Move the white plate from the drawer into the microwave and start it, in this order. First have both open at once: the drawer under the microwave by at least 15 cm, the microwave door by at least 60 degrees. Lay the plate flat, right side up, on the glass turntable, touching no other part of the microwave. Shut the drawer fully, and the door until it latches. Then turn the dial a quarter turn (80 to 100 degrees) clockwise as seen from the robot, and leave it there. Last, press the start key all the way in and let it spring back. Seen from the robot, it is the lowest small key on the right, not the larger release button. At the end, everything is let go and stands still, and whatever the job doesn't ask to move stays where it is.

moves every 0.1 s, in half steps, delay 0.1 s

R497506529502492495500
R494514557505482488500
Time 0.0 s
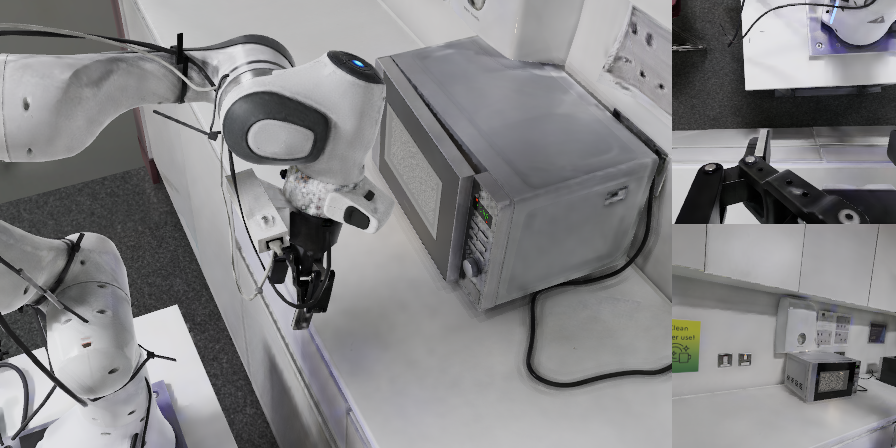C543 R483706431475595482463508593087e382640427

R493520581507476483500
R489522596509470477492
R486524598509470475492
R487524595509470475493
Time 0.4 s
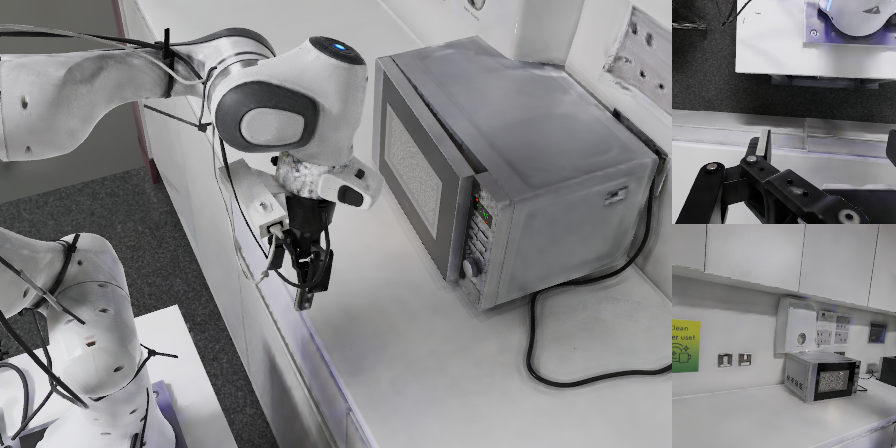C543 R483708443483597481452509587079e380642425

R486524593511470474500
R487526595511472474495
R486524593512472476495
R487524595512472476491
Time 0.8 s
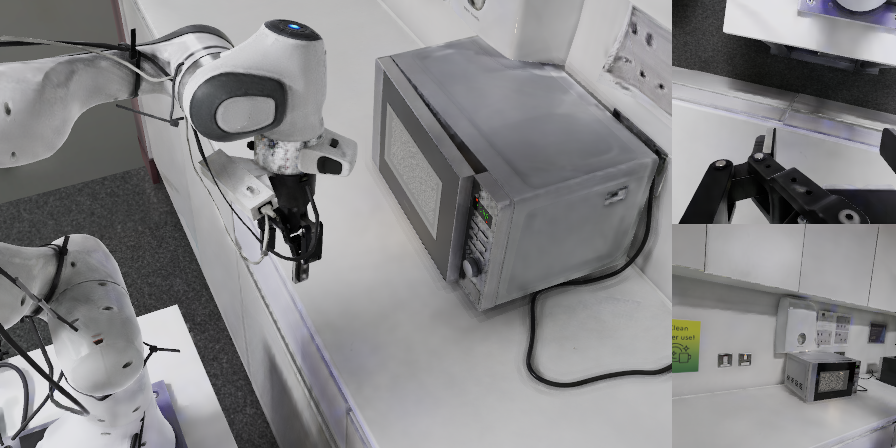C543 R481712457496598482440512579073e375646420

R487524597512472476500
R488524594510472477500
R487524597510472477500
R487524597511472478500
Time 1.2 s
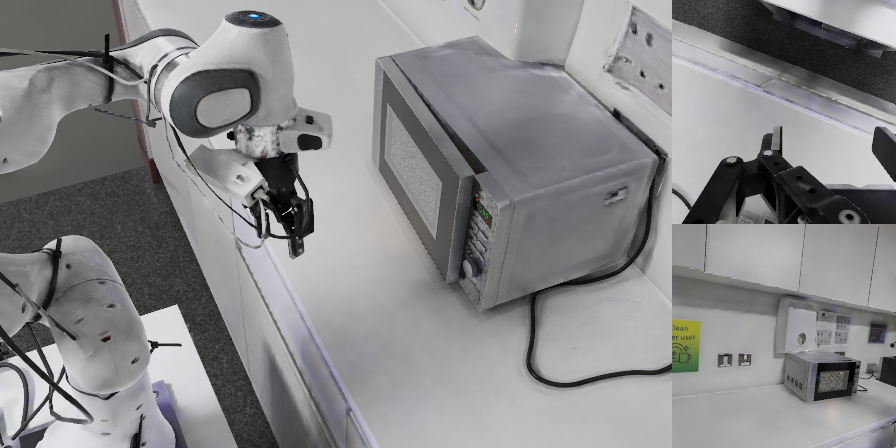C543 R480715471509599486430516569069e373648416

R488524594511474478500
R487524595511474478492
R487524597513474477492
R487522595511474478493
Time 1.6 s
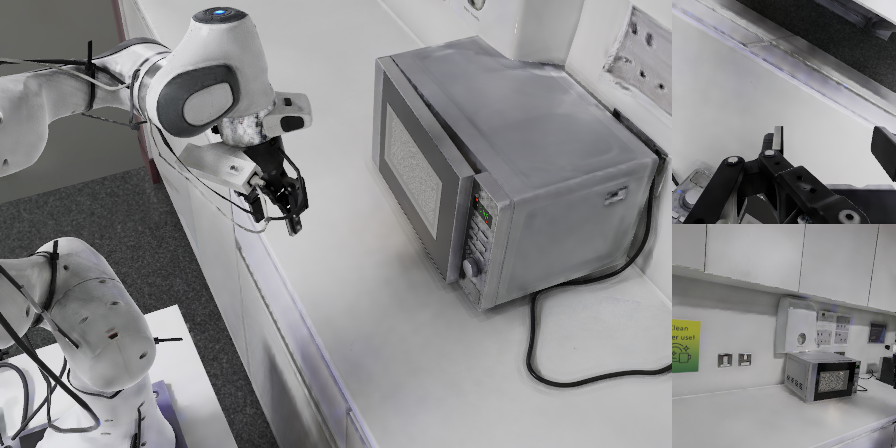C543 R479718485520598492422521559061e373649413

R484524594511474478500
R484528594511474478500
R485530592509476479500
R482536591508476480492
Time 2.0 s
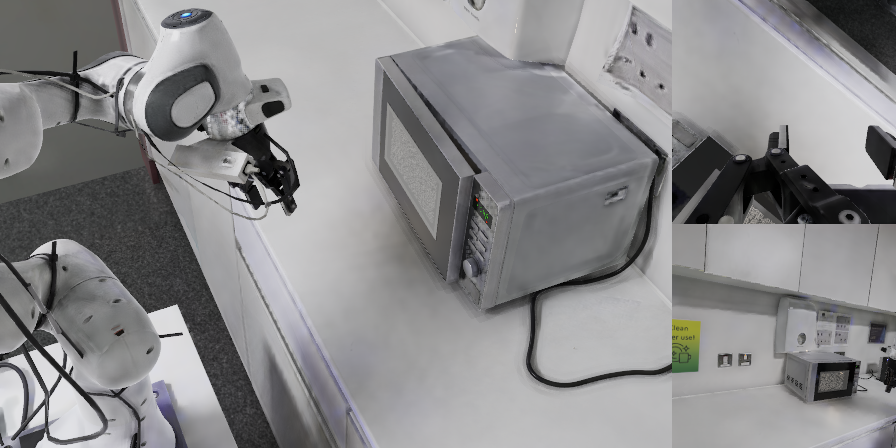C543 R476722498531595499417528548061e375649411

R480540592507474478492
R480540587506476481493
R479544585503476480500
R478546584502476478500
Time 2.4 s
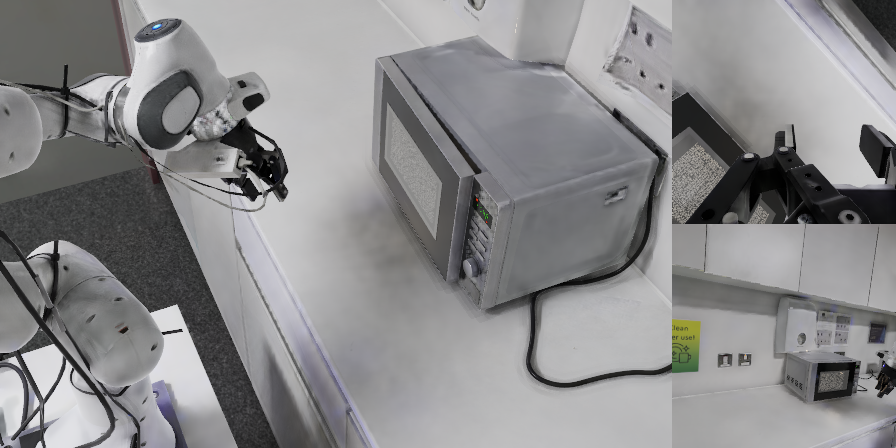C543 R473727511540591506414535537053e377647413

R480546578502478478500
R476550578500478478494
R473554577499478476494
R475554572500478478495
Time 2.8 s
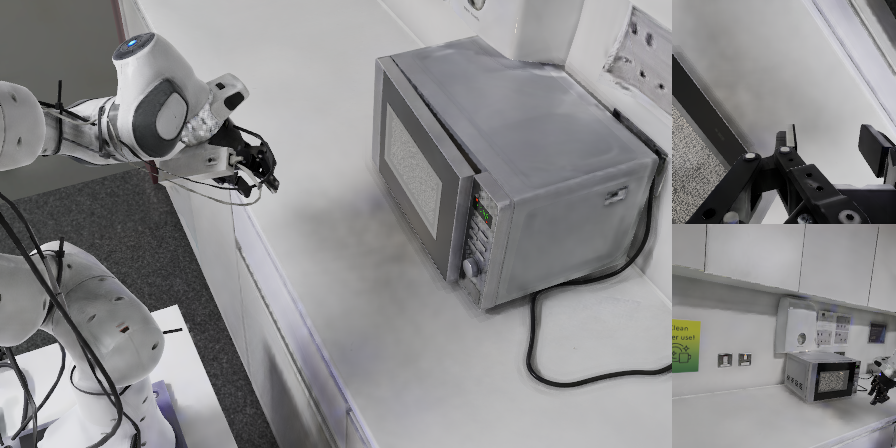C543 R469734522549586511415545526046e378644419

R475558569497480477500
R478560566497482477500
R477562564497482477500
R474564563495482478495
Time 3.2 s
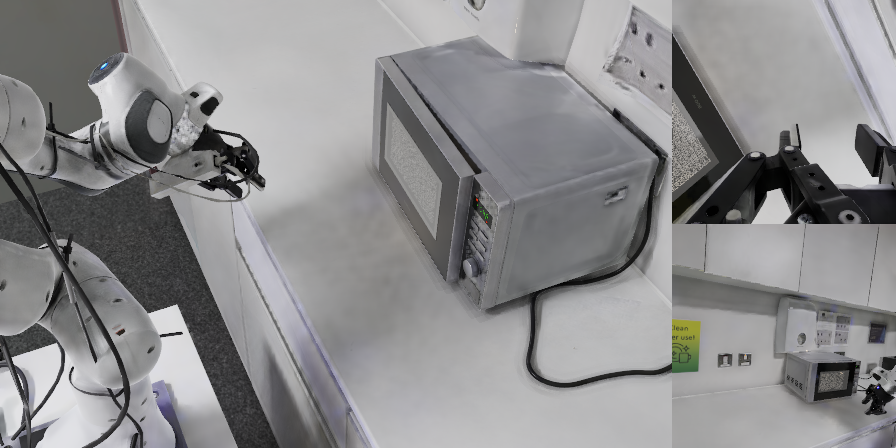C543 R463743531558580515419556515047e378643428

R472566562495482478495
R469566566494484476500
R467566567494484476500
R465566568494484476500
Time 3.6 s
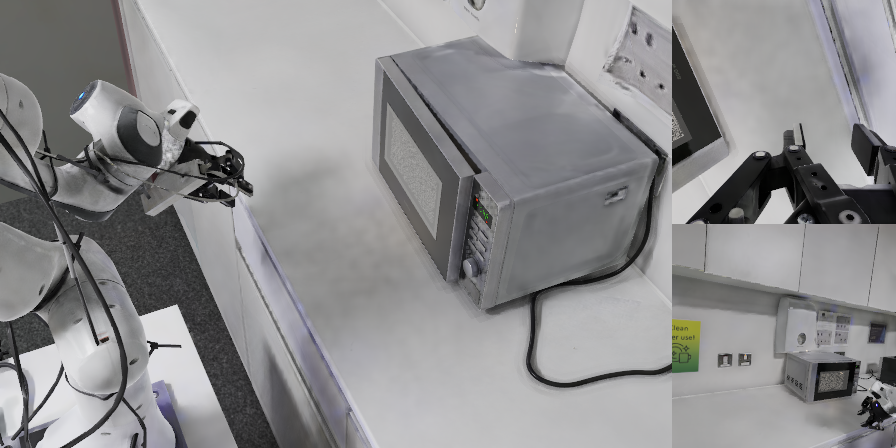C543 R458754539566573517425566504041e373645441

R466566565494484476500
R479544551497488481500
R483542550498488479495
R480544553499486476495e446562560
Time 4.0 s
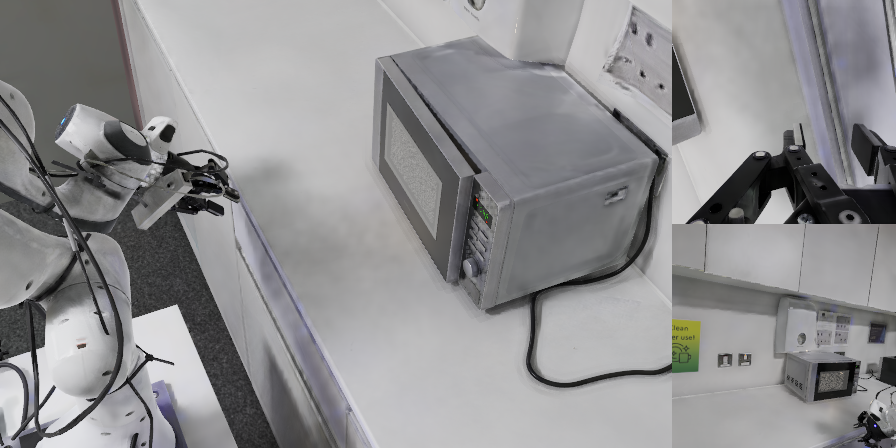C543 R452764545571568519431572496041e367650452

R478550557498486474495e438574562
R485540549500488478500
R490534546498488479500
R493530542499490480500
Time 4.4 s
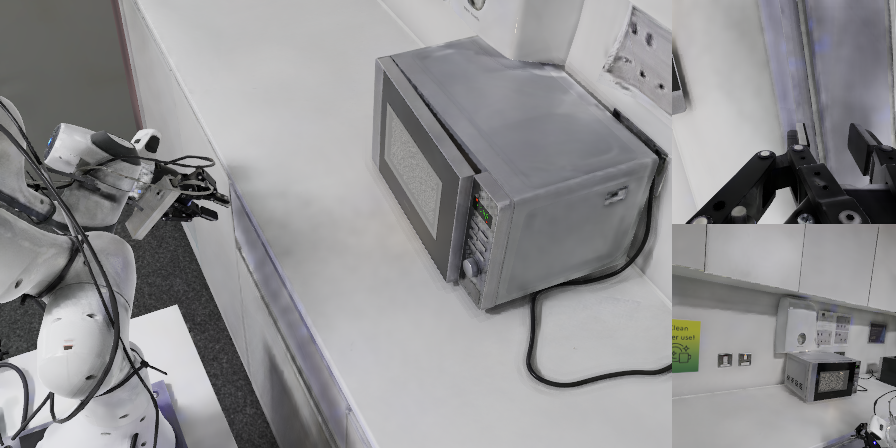C543 R447771551575562521438578490036e361657458

R492528540500490482500
R495526539501492484500
R498520535502492486500
R501518531501494488500
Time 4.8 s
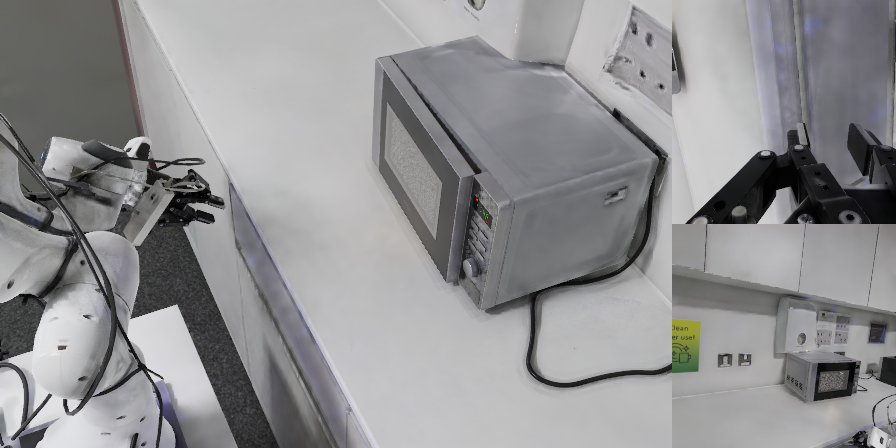C543 R444775554578558523444581485036e356664461

R500516527502496490500
R500514527503496492500
R500514525503496492500
R500514525503496492500
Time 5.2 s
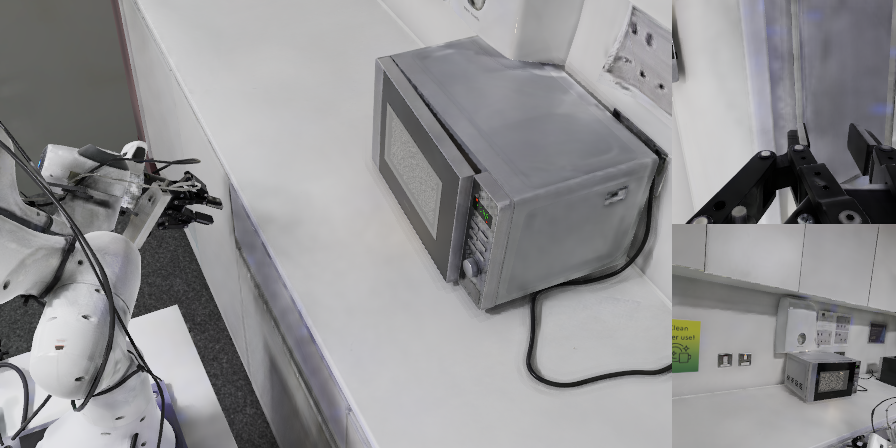C543 R443778556579556525447583483036e354667463

R502512521503498492500
R505508518502498495500
R507504514
R506502512
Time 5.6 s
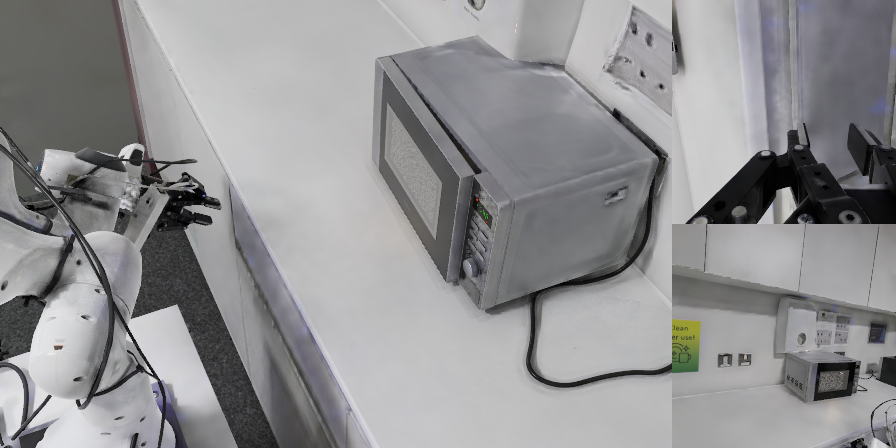C543 R443779557580554525449584482036e353670463

R506502512
R506502512
R506502511
R504502507
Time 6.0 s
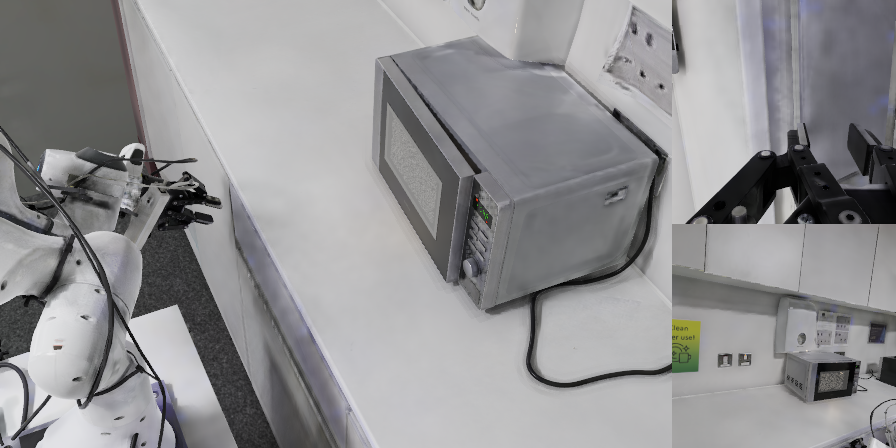C543 R443779558580554526449584483036e352670464

R500502504
hold
hold
hold
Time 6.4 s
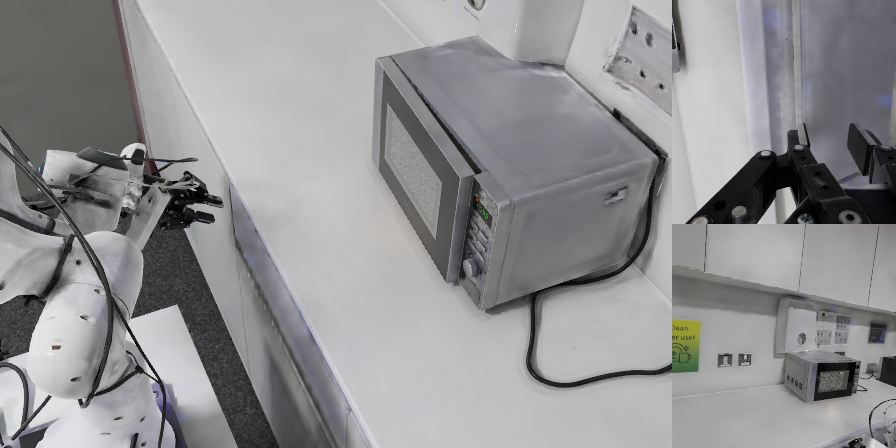C543 R443779559581553526450585483036e352671465

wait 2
R520516508
R540532515
R557536522
R567534528
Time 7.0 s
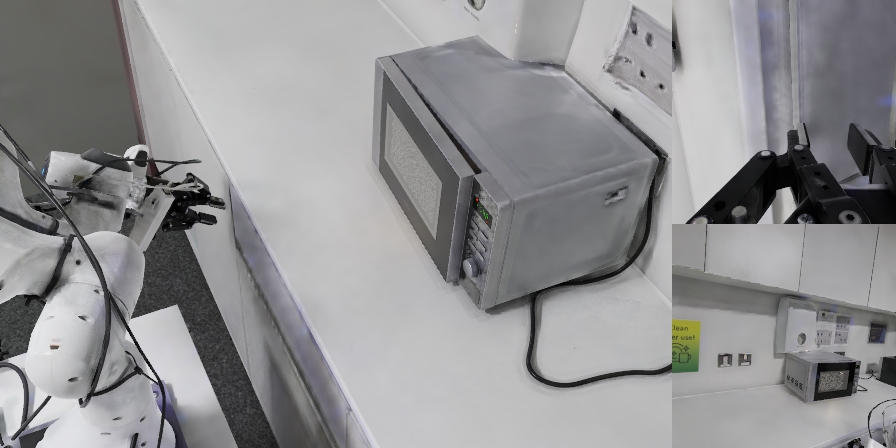C543 R447782560580554526449584483036e352674469

R560526529
R548518527
R532512522
R518510518
